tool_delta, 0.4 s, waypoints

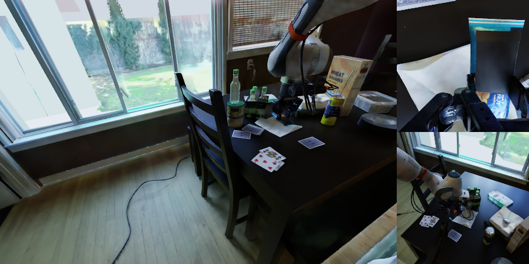R 370 376 669, -2 100 2, -99 -2 -16, 39. Camera 462, -4 54 84, 100 8 0

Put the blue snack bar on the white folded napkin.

R438473547502502502461
